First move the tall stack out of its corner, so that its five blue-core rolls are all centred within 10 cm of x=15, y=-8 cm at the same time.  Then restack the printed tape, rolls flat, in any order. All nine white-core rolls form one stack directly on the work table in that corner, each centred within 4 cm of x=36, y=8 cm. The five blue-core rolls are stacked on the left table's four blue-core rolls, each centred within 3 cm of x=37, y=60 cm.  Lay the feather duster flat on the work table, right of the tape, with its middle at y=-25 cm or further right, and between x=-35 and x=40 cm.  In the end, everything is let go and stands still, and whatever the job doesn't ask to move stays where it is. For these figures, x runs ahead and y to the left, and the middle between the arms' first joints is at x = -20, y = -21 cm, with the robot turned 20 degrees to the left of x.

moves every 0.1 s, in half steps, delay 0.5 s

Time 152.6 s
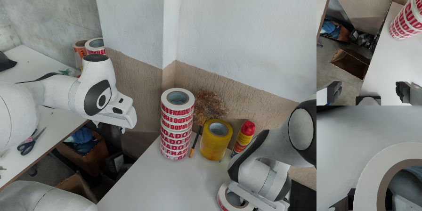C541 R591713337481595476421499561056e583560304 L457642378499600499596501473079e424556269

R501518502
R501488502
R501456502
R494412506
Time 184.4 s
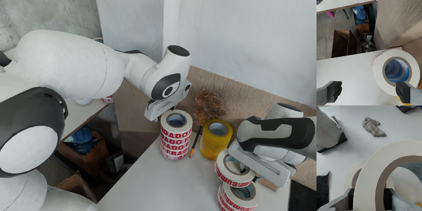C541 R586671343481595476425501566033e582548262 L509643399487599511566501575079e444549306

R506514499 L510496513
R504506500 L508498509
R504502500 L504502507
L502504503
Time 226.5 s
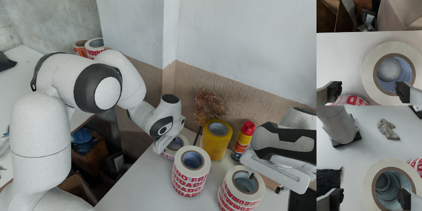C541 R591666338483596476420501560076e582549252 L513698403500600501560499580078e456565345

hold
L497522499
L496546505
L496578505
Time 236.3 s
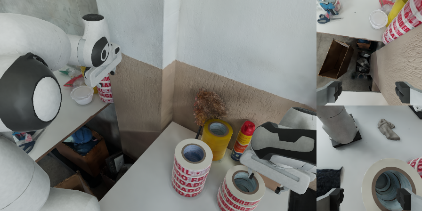C541 R591666338483596476420501560076e582549252 L436625444494597521552485584078e434550317

L383420612501530497500
L385420611501528497500
L402426600501526497500
L418432593501524497500
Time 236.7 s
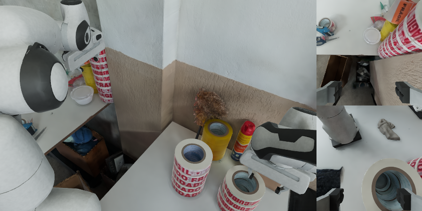C541 R591666338483596476420501560076e582549252 L417617457493597524560485579078e431553327

L447444582502524496500
L469452575502522496500
L496462570501518494500
L517468569501514494500
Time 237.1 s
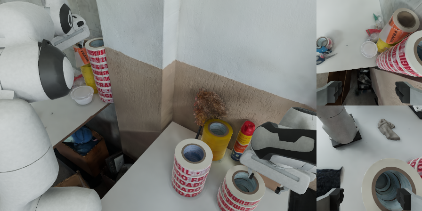C541 R591666338483596476420501560076e582549252 L398608471493596526568485572078e428559340

L544478572501512494500
L562486574501512494500
L578510577500510493500
L586530579500506493500
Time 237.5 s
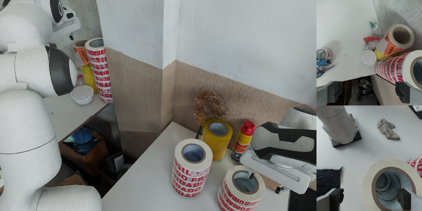C541 R591666338483596476420501560076e582549252 L389604482494596527572485568078e424567352

L577540568501506494500
L562538556501504494500
L542514533501504494500
L525488518504504495500
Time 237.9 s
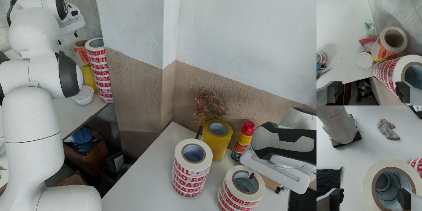C541 R591666338483596476420501560076e582549252 L394606492495596527574485565078e424577362

L515468505504504495500
L512460500504504495500
L512460497503504493500
L512464497501504494500
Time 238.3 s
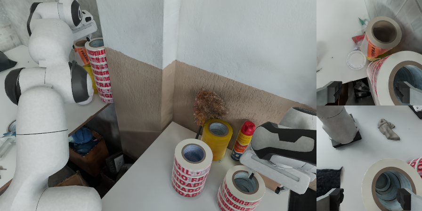C541 R591666338483596476420501560076e582549252 L403617500495596526575486565078e425586369

L510472496501504494500
L505484497
L502496499
hold
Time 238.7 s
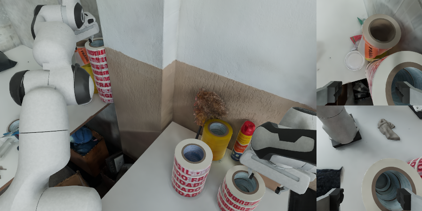C541 R591666338483596476420501560076e582549252 L404616502495596527575485565078e425589371

L499504498
hold
hold
hold
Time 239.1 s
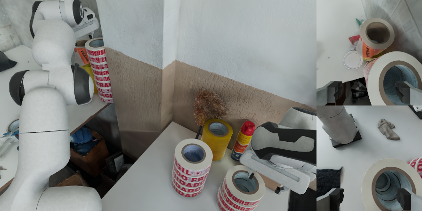C541 R591666338483596476420501560076e582549252 L405612501498596528575483564078e425589371

hold
L506512506
L512526509502498503500
L516546511
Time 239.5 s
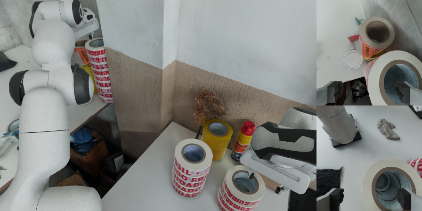C541 R591666338483596476420501560076e582549252 L405613501498596528576483563078e425589371

L518564515
L516564511
L512558509
L508542505
L507528503
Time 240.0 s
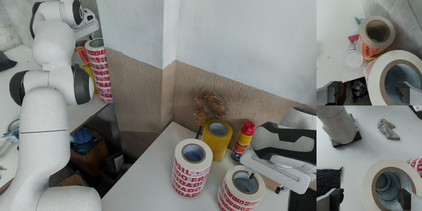C541 R591666338483596476420501560076e582549252 L405615502498596528576483563078e425589371

L506516501504496502460
L504508500504496502460
L504504500504496502460
L503502498504496502460
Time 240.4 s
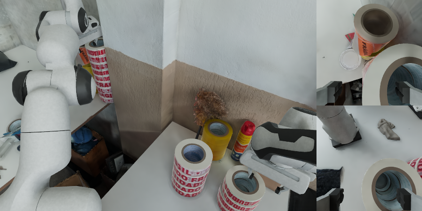C541 R591666338483596476420501560076e582549252 L407625504498596527576484563078e426589372

L505502497504496502466
L505502497503496501466
L504502495501496502466
L503486493
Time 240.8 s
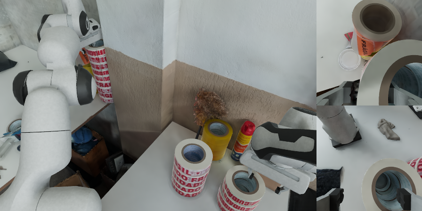C541 R591666338483596476420501560076e582549252 L408626504498596528576484562035e427589372

L503470493
L492456484
L480444472498502504490
L454446441496506505490
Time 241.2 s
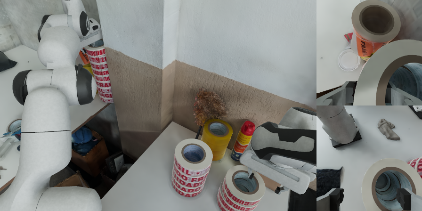C541 R591666338483596476420501560076e582549252 L408626504498596529576483563035e427589371

L431454411493510504490
L411462374490514506490
L398468349490518506490
L430488337490520506490
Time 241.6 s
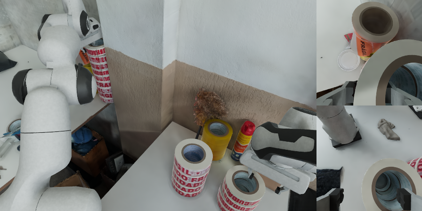C541 R591666338483596476420501560076e582549252 L408623504497595530575482563035e427586369

L468506334491520505490
L537538346493520507490
L591562357494520506490
L631580373494520506490
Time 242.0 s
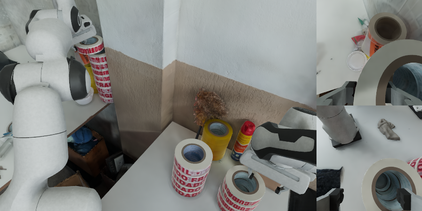C541 R591666338483596476420501560076e582549252 L395618493495596528578487561035e426576361

L649586383496520505490
L650584389497516507490
L643578393497514507490
L636574397499512506490
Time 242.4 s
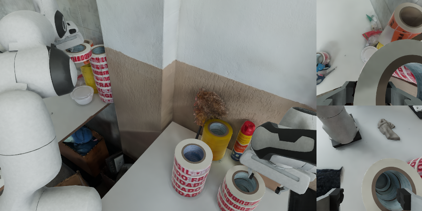C541 R591666338483596476420501560076e582549252 L394624470494597524582492556035e427561344

L631572400500512507490
L629572404500510507490
L628572407501508506490
L628572410500506504490
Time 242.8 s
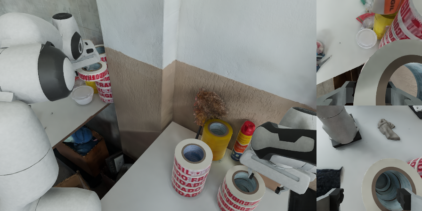C541 R591666338483596476420501560076e582549252 L414638457494598521586495550035e431555333

L627572412502504503490
L626572415
L626572418
L625572421504502502490
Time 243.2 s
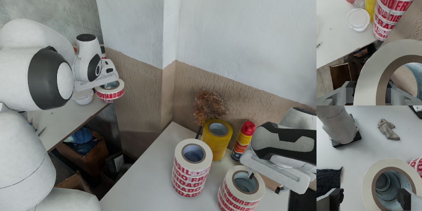C541 R591666338483596476420501560076e582549252 L437654441493598519589498546035e435552326

L624574423
L626578427504504502490
L630584432
L635592448
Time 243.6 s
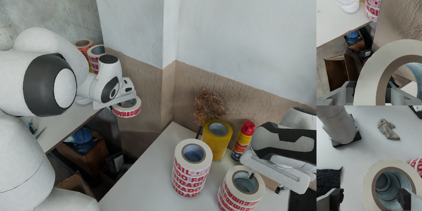C541 R591666338483596476420501560076e582549252 L455666428492598519590499545035e438552324

L640596461501502502490
L637590505
L632584546
L621572597
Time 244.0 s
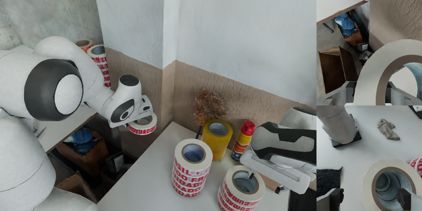C541 R591666338483596476420501560076e582549252 L473679413491598519590499543035e442553326

L611566631
L599568646
L592572645
L574576621
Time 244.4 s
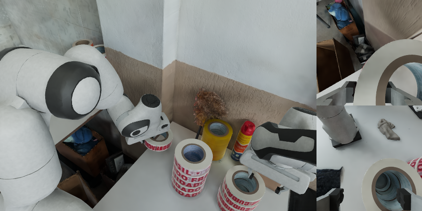C541 R591666338483596476420501560076e582549252 L494693405492598519591500542035e451559336

L560580594
L544568567
L530554549
L522532540
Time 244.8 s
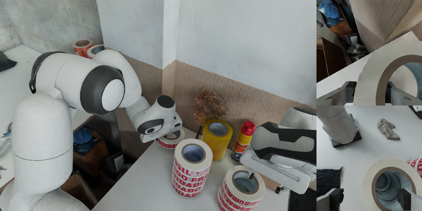C541 R591666338483596476420501560076e582549252 L506701420493598520591498542035e459569348

L517512534
L515502533
L513496529
L512498528
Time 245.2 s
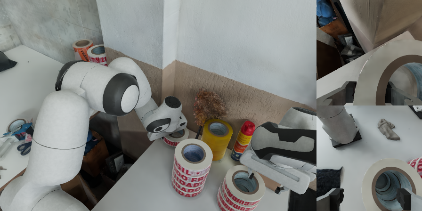C541 R591666338483596476420501560076e582549252 L511710425493598519591499542035e464577355

L512498528
L510500524
L509502518
L506502510
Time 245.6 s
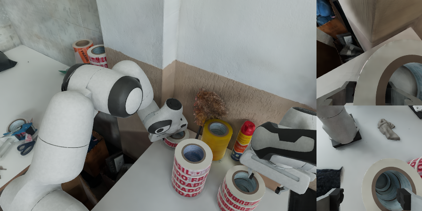C541 R591666338483596476420501560076e582549252 L511712426492598519591499542035e465579357

L502502503
hold
hold
L498498497
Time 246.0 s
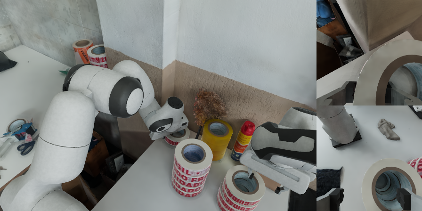C541 R591666338483596476420501560076e582549252 L513712429491598520591499542035e465580357

L498498497
L498498497
L498498497
L498498497
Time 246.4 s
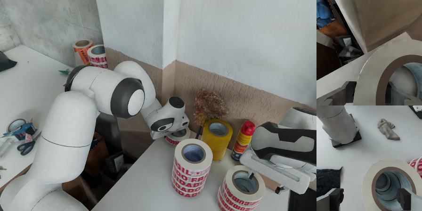C541 R591666338483596476420501560076e582549252 L513712430491598520591500542035e466581358

L498498497
L498498497
L498498497
L498498497
L498498497
L498498497
L498498497
L499496498
L499496498
L499496498
L497506502
L496516505
L497524507
L497532507
L499530506500500500540
L499530506500500500540
L499530506500502500540
L500530504500502500522
L502530503
L503526505
L504520507
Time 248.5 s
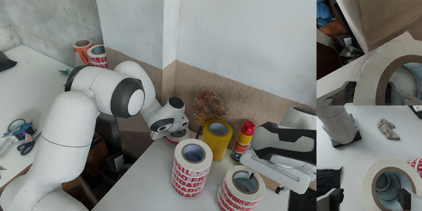C541 R591666338483596476420501560077e582549252 L513713430490598520590500543057e466581358

L505510509
L505476509
L504446507
L500414500
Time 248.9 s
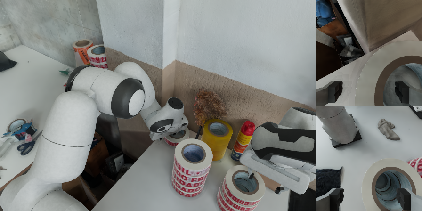C541 R591666338483596476420501560076e582549252 L512715429490598519590501543076e466582359

L491388489
L467394457497498502500
L441410424494498501500
L404430383493496500500
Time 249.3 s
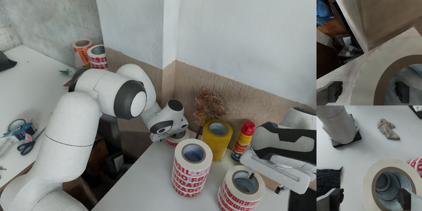C541 R591666338483596476420501560076e582549252 L513716431491598520591499543076e467583359

L379444356493494500500
L358434364493492497500
L345422382498490497500
L341398433500490496500
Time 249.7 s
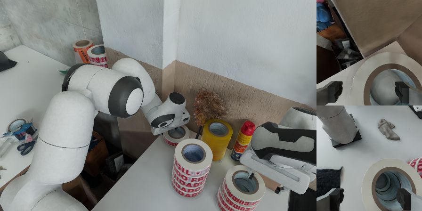C541 R591666338483596476420501560076e582549252 L512703430492597523590498543076e463575353

L343382477501492497500
L350374515500494496500
L358376536500494496500
L364382542497494499500
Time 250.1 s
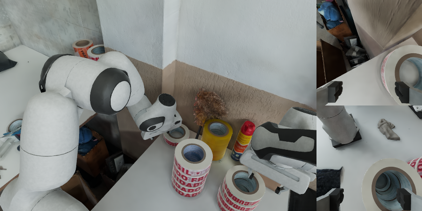C541 R591666338483596476420501560077e582549252 L498698418491597521589498546076e456565345

L369388543496494500500
L375390549494496499500
L379392556494496499500
L381394559493496497500
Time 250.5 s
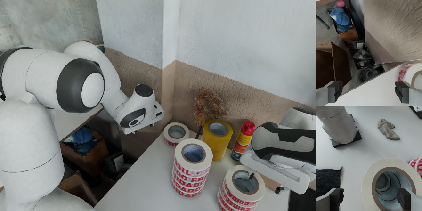C541 R591666338483596476420501560076e582549252 L474680424493597523586494550076e444556333

L382396561493496497500
L386398563492496495500
L387400565492496495500
L389402568492496495500
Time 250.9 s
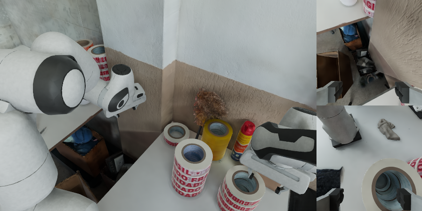C541 R591666338483596476420501560076e582549252 L457666434493597525584493553076e439553327

L390406573492498495500
L391412579491498494500
L392416583491498494500
L391418586493498493500
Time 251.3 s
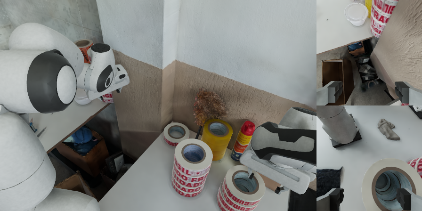C541 R591666338483596476420501560076e582549252 L438650446492596525582492557076e435552326

L391416590492498491500
L392416592492498491500
L393414594494498490500
L408424587494498490500
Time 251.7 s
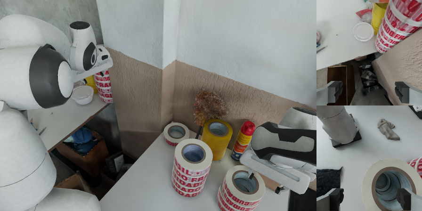C541 R591666338483596476420501560077e582549252 L420634457491596526580491560076e432554330

L420434580494500490500
L447452570495502491500
L470464566495504491500
L499480564495504491500
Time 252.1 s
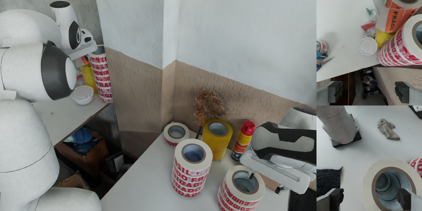C541 R591666338483596476420501560077e582549252 L401620470491596526577490563076e429559340

L518488564495504491500
L541502566495504491500
L557510570496504490500
L570534572496502490500
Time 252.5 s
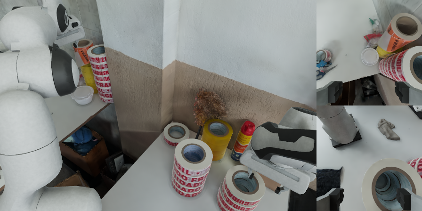C541 R591666338483596476420501560077e582549252 L390612481491596525575490565076e426566351

L576554573496502490500
L563560560496500490500
L547558546496500490500
L525534525496500490500
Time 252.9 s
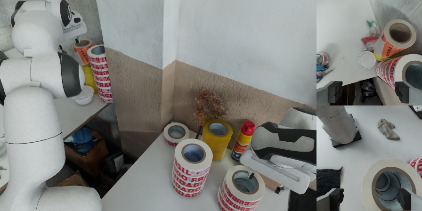C541 R591666338483596476420501560077e582549252 L394612490491597524576491564076e425575361

L508508509499500491500
L502490499498500489500
L499480494498498489500
L499482491498498489500
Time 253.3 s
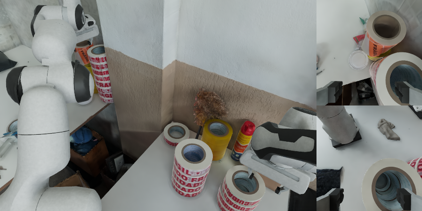C541 R591666338483596476420501560077e582549252 L405623501491597524577491564076e427586370

L498486489496498490500
L496492490498500492500
L499496494499500494500
hold
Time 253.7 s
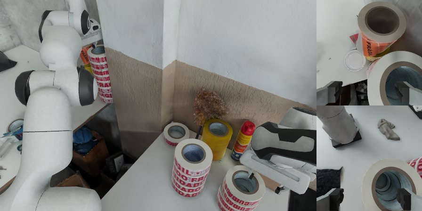C541 R591666338483596476420501560077e582549252 L406624503491597524577491563076e427590372

L503502498
hold
hold
hold
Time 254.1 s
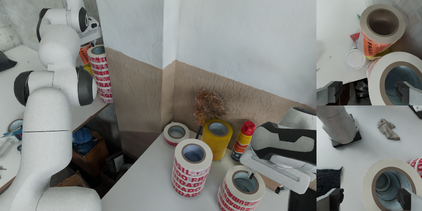C541 R591666338483596476420501560077e582549252 L405622502494597524576489565076e426590372

hold
hold
L505518504500502500500
L510534508501502497500
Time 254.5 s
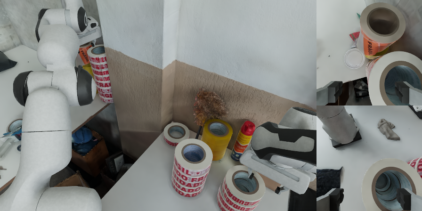C541 R591666338483596476420501560077e582549252 L405623502495597523576488564076e426591372

L513554513
L514568515
L512566516
L510556513
L509540511
L507528507
L506514506506500501460
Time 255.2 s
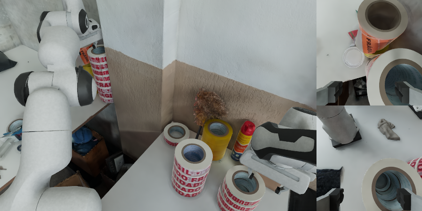C541 R591666338483596476420501560077e582549252 L407628502497597522576488564076e426591373

L506508506506500501460
L505504504506500501460
L502502503506500501460
L501502502506498501467
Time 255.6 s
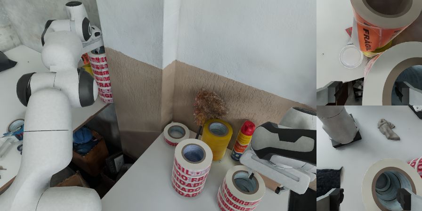C541 R591666338483596476420501560077e582549252 L408635503497598522576488564076e427593373

L501502502506498501467
L502502499503500501467
L502484499
L502466499
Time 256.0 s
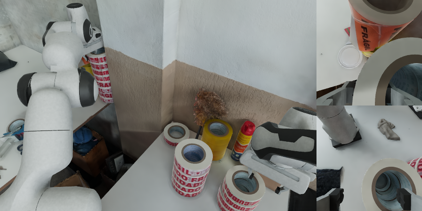C541 R591666338483596476420501560077e582549252 L408636504497597523576488564035e427592373

L492454486
L482442474
L458440444498500504490
L439444416
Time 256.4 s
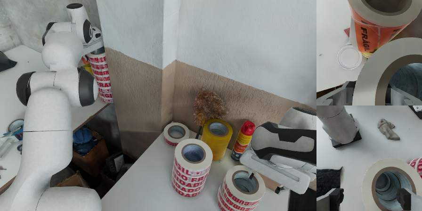C541 R591666338483596476420501560077e582549252 L408636504497597524576487564035e427591373

L418450382496500505490
L405454354494500506490
L428470338493502504490
L458482329494502506490
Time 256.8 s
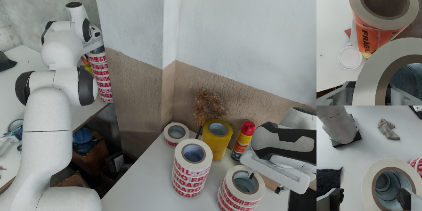C541 R591666338483596476420501560077e582549252 L407633503496597524576487564035e427587370

L523506335494504506490
L575526343495504508490
L619540361495504508490
L641548374497502507490
